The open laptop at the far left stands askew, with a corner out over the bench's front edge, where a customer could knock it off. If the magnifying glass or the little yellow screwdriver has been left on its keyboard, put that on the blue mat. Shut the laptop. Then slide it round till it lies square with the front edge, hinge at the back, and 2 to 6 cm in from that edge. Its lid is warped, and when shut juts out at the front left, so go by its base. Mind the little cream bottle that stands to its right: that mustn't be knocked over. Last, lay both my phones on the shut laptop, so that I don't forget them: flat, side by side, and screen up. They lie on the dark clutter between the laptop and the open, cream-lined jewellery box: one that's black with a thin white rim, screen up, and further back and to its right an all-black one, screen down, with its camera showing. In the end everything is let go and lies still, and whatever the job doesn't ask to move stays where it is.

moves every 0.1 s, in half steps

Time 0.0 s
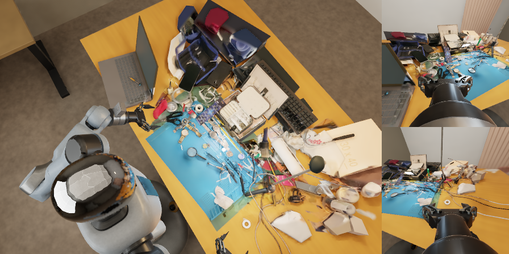C569 R554817237554559560573503431103e428769160 L465816377576560526532499405104e352780288

L486502524500504504460
L471506548502508508460
L460510567504510512460e456470592
L458510566503512514465e452458599
L453514565503512518477
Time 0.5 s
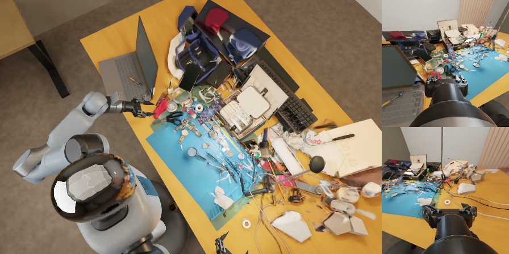C569 R554817237554559560573503431103e428769160 L458817389573566520523504403047e345775305

L471510541501506510488
L471510543502510513500
L465510551501516517500e472444593
L461508565505516519500e474434597
L457514560503518523500
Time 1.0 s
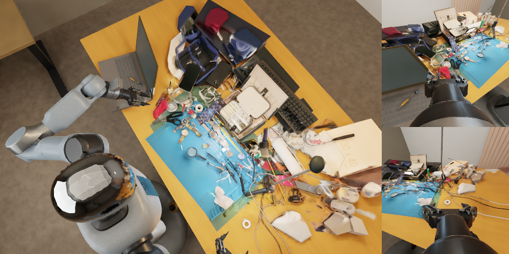C569 R554817237554559560573503431103e428769160 L450819401565575512509509401040e340764325

L456512562503520525500
L465508551503514518500
L466510549503516518500
L459512557503522525500e509432585
L472504546503514518500e508446563
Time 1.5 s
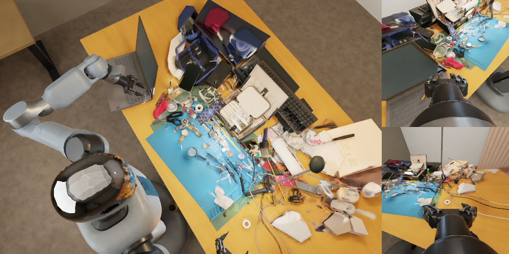C569 R554817237554559560573503431103e428769160 L442821413552585505491512401040e341752344

L470508542503514518500
L461512549503524525500
L462506563506526529500
L460508562506524529500
L460508558506524529500
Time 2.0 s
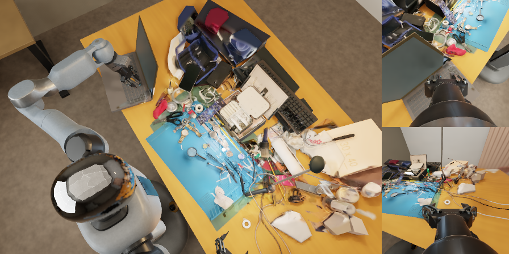C569 R554817237554559560573503431103e428769160 L433823427531595500466511407040e348739362

L461506556506524529500
L477504535501514517500
L480504530501512514500
L474506531503516518500e527470533
L480504533504516516500e530470532
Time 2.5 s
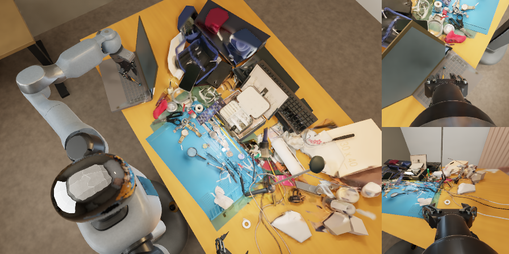C569 R554817237554559560573503431103e428769160 L427824436515599499451507413040e356733372

L486504520501508510500
L486504515501506510500
L488502516503508511500
L491502515502508508500
L490502513500506507500
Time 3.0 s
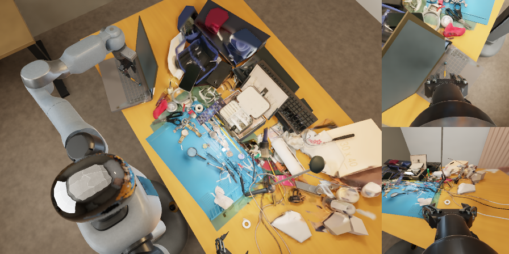C569 R554817237554559560573503431103e428769160 L424824440506600501443504418040e360730376

L491502511500506507500
L494502510500506507500
L491502511500506507500
L491502511501506505500
L494502506
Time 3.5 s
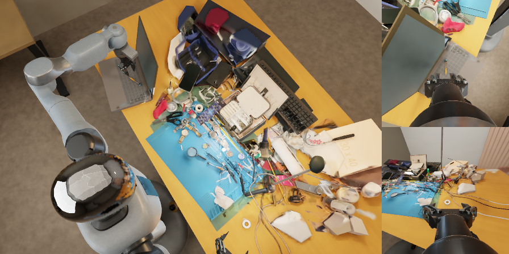C569 R554817237554559560573503431103e428769160 L422825443501600501439502421040e363729378

L497502501
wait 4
L498516499500498500500
L498532496
L494548494499494502500
L496556495499494502500
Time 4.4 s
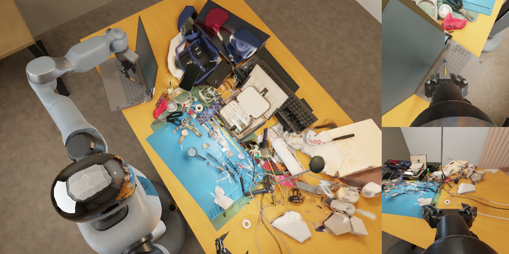C569 R554817237554559560573503431103e428769160 L422832443500600501440501420040e364728379

L495552497
L495542497500496500500
L498522499500498500460
L498506499500500500460
L498502499500500500472
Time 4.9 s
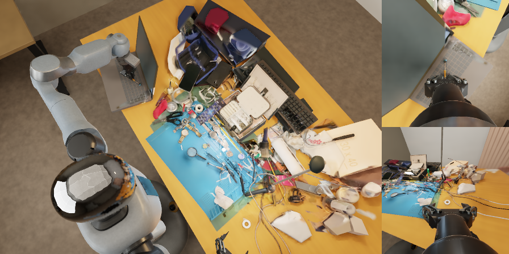C569 R554817237554559560573503431103e428769160 L421839442500600501442501419009e366727381

L498502499500500500492
L500500500500500500492
L500500500500500500492
L500490500
L500480500
L502444501
L506412501
